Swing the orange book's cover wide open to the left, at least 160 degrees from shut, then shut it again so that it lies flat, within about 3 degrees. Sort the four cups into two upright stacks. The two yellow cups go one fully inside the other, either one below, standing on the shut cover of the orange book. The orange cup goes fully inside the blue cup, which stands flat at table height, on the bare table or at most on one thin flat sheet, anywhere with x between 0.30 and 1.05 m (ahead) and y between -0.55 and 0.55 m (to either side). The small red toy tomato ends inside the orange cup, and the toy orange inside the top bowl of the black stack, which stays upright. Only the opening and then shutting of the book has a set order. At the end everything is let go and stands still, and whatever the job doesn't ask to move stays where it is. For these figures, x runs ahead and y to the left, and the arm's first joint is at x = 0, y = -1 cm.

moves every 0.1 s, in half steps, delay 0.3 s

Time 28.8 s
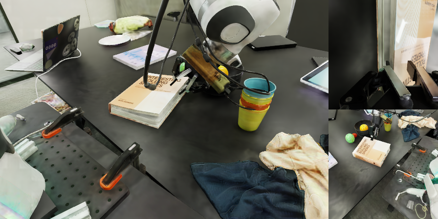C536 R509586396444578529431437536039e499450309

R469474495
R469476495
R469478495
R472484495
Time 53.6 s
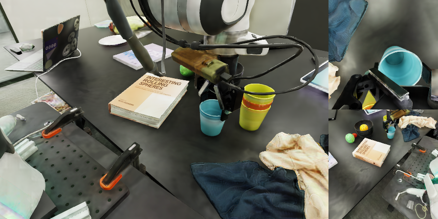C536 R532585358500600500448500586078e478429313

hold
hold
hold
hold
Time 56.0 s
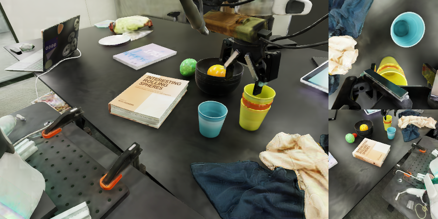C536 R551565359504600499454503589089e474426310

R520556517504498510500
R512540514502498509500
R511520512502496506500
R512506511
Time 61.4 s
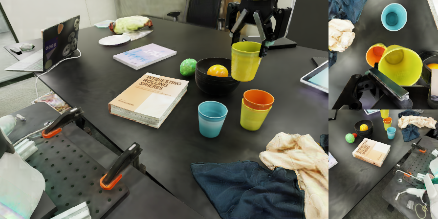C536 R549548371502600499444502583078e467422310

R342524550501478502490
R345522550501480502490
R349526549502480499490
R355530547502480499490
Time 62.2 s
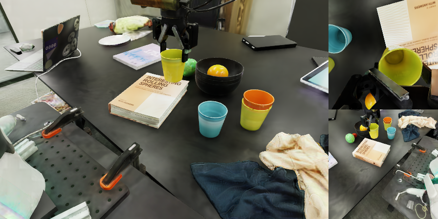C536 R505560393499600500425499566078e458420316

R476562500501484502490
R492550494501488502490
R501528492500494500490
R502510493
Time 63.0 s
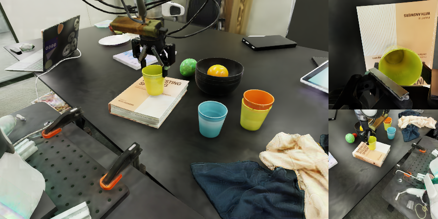C536 R491574397500600501415500553078e463424323

R502494496
R502494496
R502494496
R502494496
R500494497
R499496496
R498498494
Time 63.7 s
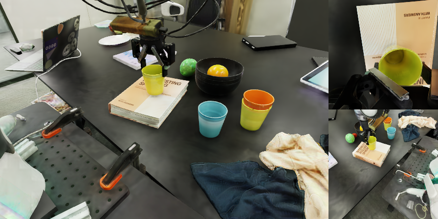C536 R491574397500600501415500553078e463424323

R498500494
R496502493
R496500495
R496500495
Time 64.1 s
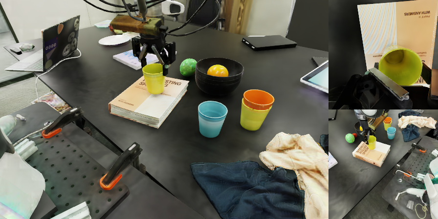C536 R492573397501600501415500553078e462424323

hold
hold
hold
hold
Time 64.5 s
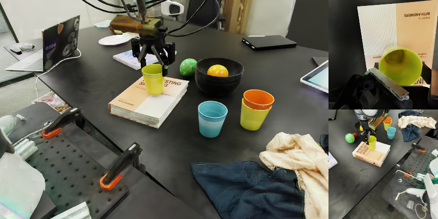C536 R491573397501600501415500553078e462424323

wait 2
R501508502
R500514503
R500514503
R500514503
R501514504501500502514
R502514506501500502511
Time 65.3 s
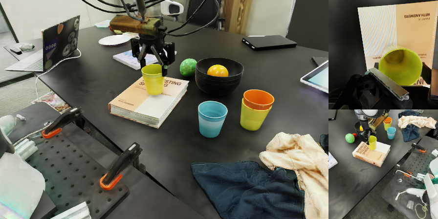C536 R491573396501600500415501553078e462424323

R502512506501500502511
R501510507501500502505
R502482509
R504454510
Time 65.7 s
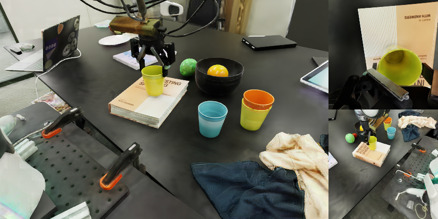C536 R491574396501600499415501553086e462424323

R533424495501508502500
R558402476501518502500
R597410450498522501500
R621428432498524501500
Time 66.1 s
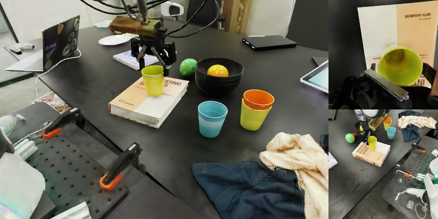C536 R492573397501600500416501554088e462424322

R631456422498524504500
R634476420500522506500
R636488424501524507500
R634494431501526507500
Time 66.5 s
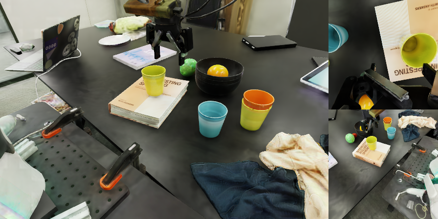C536 R506563391502600500423502564088e459420317

R633498437501526507500
R634502441502524509500
R636508443502522509500
R637512444502522509500
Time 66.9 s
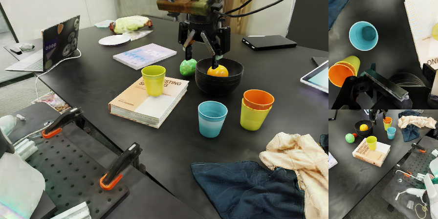C536 R528560378504600499434503575088e463421313

R628526449504526510500
R619540457504528510500
R582558476505520509500
R550572493505512509500
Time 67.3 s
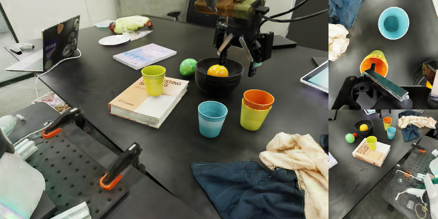C536 R549561367504600498446503584088e472425312

R521564508504506507500
R509550516505502506500
R506528516
R506510513
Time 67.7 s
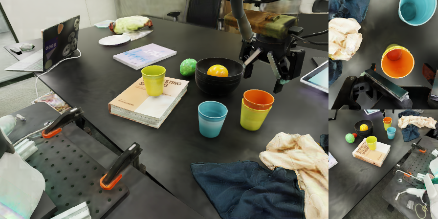C536 R562569361501600498454503589088e481432312

R506498510
R505494509
R502494509
R501496507
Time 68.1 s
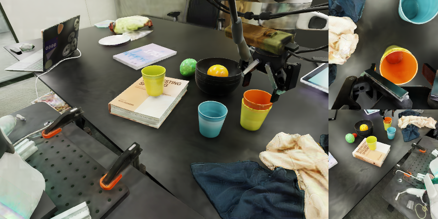C536 R562574362500600498454501589088e485435313

R498498507
R497500505
R495500504
R496500501
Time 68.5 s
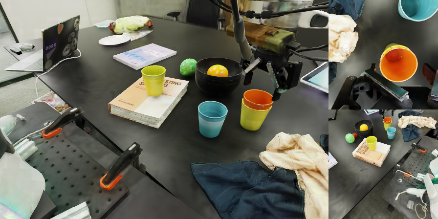C536 R563574362500600499455501589088e485436313

hold
hold
hold
hold
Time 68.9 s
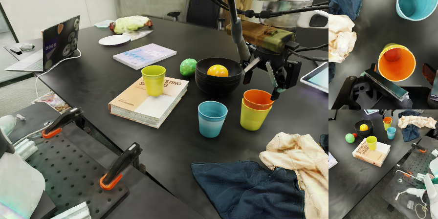C536 R563574363500600500455500589088e485436313

hold
hold
hold
hold
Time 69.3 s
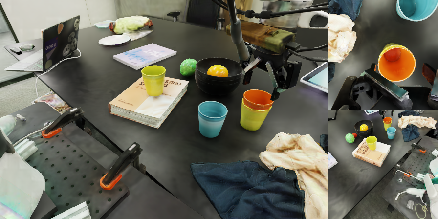C536 R563574363500600500455500589088e485436313

R503514500
R507530499
R508542501
R513550502
R515538502
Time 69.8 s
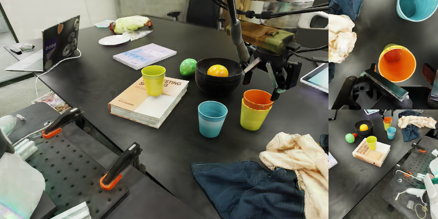C536 R562574363499600500455499589088e486436313

R518524503
R518512500499500493500
R520504499499500493500
R517500498499500493500
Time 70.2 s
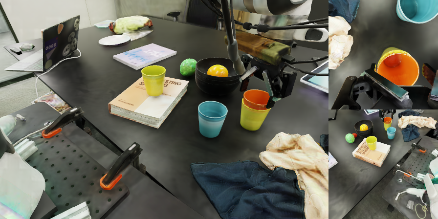C536 R561580363497600500455498589088e488439314

R516500497499500493500
R513502497498500494460
R507504496497500497460
R504504499497500497460
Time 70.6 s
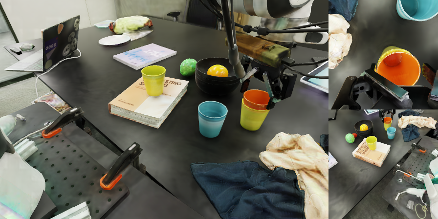C536 R562581363497600501455498589088e489440314

R501504502499500498460
R500504500499502498460
R500504500499502498460
R493494498
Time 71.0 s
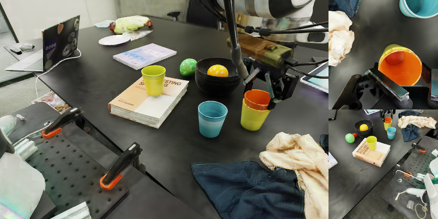C536 R564581363499600500454499589078e489440314

R486484493
R481462490
R475440487
R470406484
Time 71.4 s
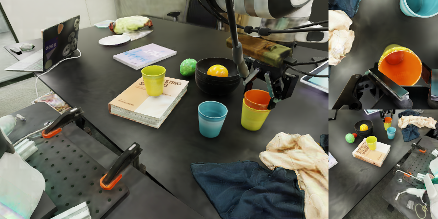C536 R564581363500600500454500589078e488439315

R464380483
R461358483
R460348487501502507490
R416376483501498507490
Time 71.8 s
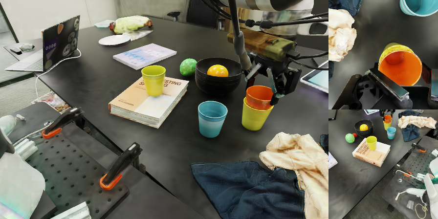C536 R565576363502600500454501589078e486437314

R374408477504494507490
R335456469504490507490
R315486462501490507490
R334506462501490504490
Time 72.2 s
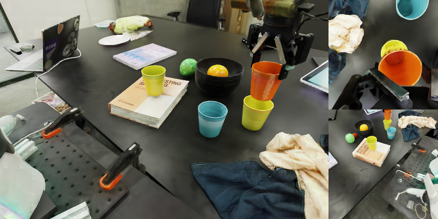C536 R563558363503600499455502589078e476428311

R355516465503490503490
R400520471504492502490
R435522480504494502490
R461510486
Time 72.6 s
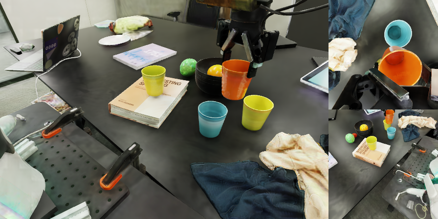C536 R542557360500600498451502587078e465421308

R476500491
R482492495
R485490495
R485490495
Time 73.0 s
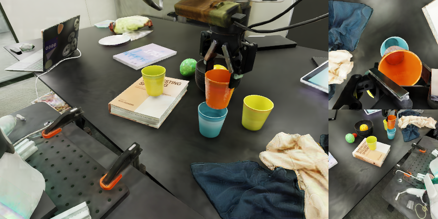C536 R534561358500600498450501586078e462419308

R485490495
R485490495
R488490495
R493492495
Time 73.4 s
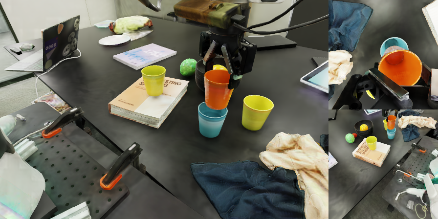C536 R533561358500600499449501586078e461419308

R496494495
hold
hold
hold
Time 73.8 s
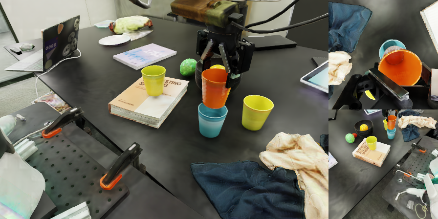C536 R532560357499600500448500586078e460418307

R503504503
R503504503
R503504503
R503504503
R503504503
R503504503
R503504503
R503504503
R503502503
R503502503
hold
R503500503
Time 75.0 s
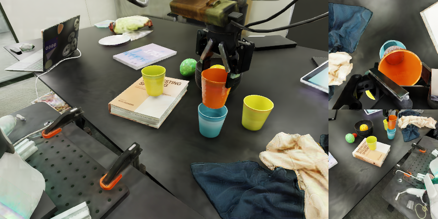C536 R531560357499600500448500586078e459418307

R503500503
hold
hold
hold
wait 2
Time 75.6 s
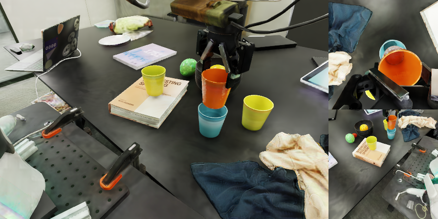C536 R532560357499600500448500586078e460418307

hold
R499506498
R497512497
R500534497
R504556499
R504580499
R507596496
R506594495
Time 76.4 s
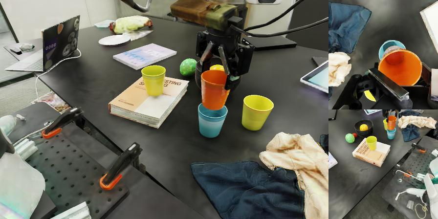C536 R531562357499600500448499586078e462419307

R506584495
R506560498
R506538498
R506518498496502495490
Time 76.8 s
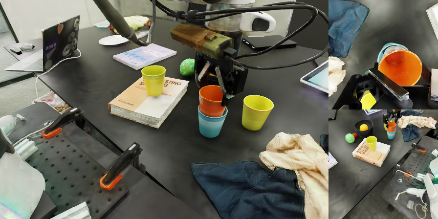C536 R531574357498600501448498585078e470423309

R507506496496502495490
R505506496496502495514
R503506495497502497511
R505506493497502497511
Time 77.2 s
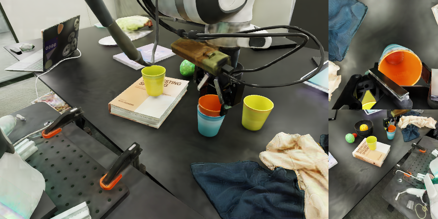C536 R531580357498600501448498585078e475427311

R505504493497502497505
R503478495
R502452499
R536430505499504498500
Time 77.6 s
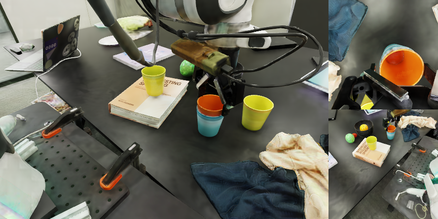C536 R531581357498600501448499586089e475427312

R566416509499506498500
R601428515498508501500
R625448518500510503500
R629480517500510506500
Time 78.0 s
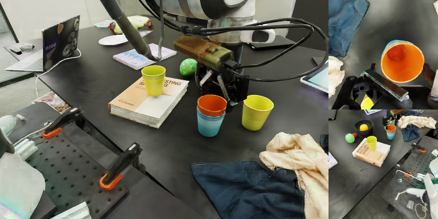C536 R535577358501600500449500586088e474426311

R629508520501510507500
R597542519502506509500
R565566517502504509500
R533566511502502509500
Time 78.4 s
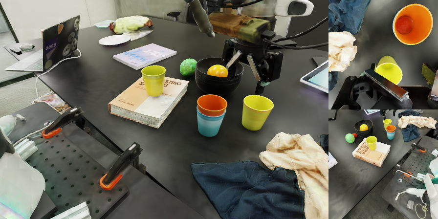C536 R553568360504600499453503588088e476428311

R514556507501500507500
R507530505
R505510503
R504496502
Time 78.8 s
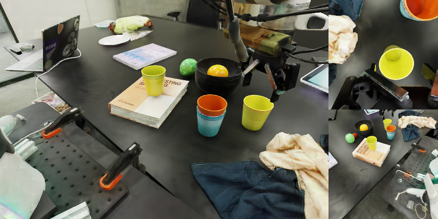C536 R563576362501600499456502590088e485436314

R501492502
R500494500
R497496500
R496496498
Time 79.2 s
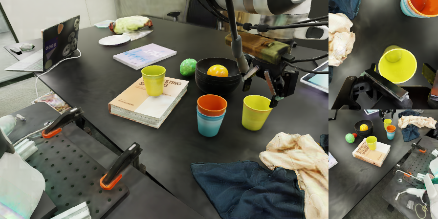C536 R564579363501600499456501590088e488439315

R496498498
R496498498
R496498498
R496498498
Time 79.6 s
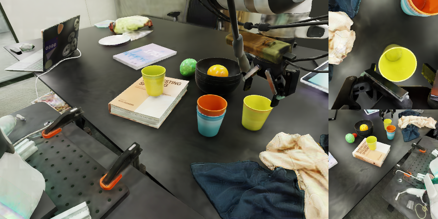C536 R564579363501600499456501590088e488439315

R496498498
R496498498
R496498498
R497496497
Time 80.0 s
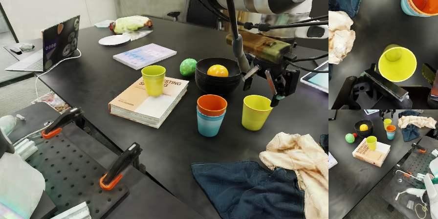C536 R564579363501600500455501589088e488438315

R499496498
R499496498
hold
hold
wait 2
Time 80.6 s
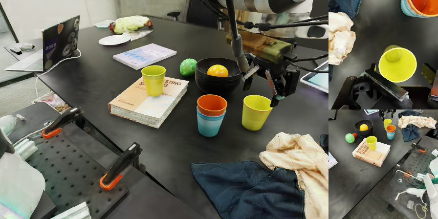C536 R564579363500600499456500590088e487438315

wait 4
R501516502
R507532505
R510544505
R511556506
R515550508
R521538508
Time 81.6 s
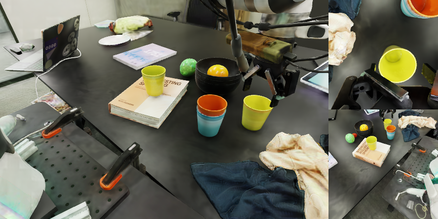C536 R563579362500600499456500590088e488439315

R526526509
R526518509
R526514509
R525516507
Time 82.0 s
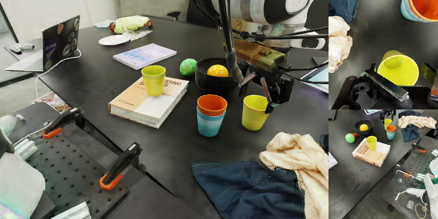C536 R562584362498600499456500590088e489441315

R521516506502500496460
R515514502500500497460
R510510499499498498460
R504506499499498498460
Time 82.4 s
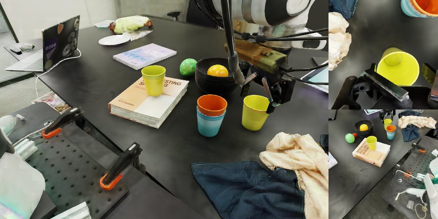C536 R563584363499600500456499590087e490441316

R500506497499498498460
R497506497497498500460
R492496494
R486486491
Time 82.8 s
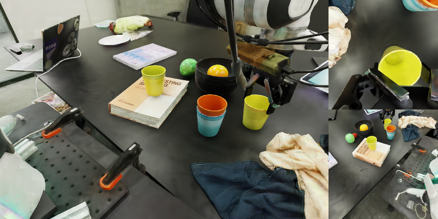C536 R565585364500600501456499590078e491443316

R486454491498496501490
R486422491498492501490
R479376494498486501490
R469338495498480501490
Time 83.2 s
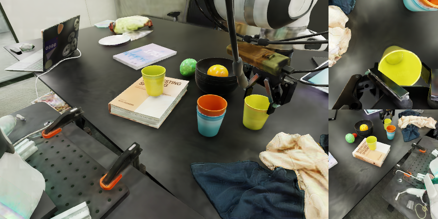C536 R565585364500600500455500589078e491442316

R436324508500476503490
R404328518500474503490
R366358529500476506490
R342386535500476506490
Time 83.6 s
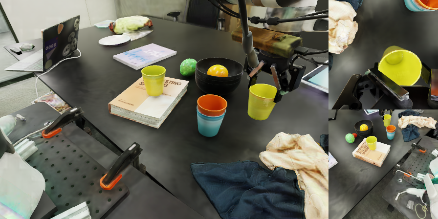C536 R567573365502600500448501586078e486437314

R327416539500478506490
R322436539500480506490
R320448540498482504490
R322452539500482503490
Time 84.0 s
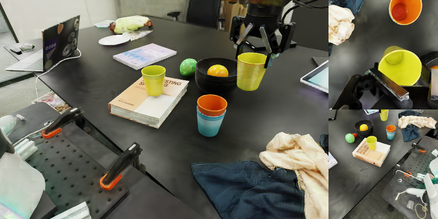C536 R554555372502600500437501578078e473426312

R326452538498482501490
R330452537498484501490
R333454534500486500490
R335458536500490500490
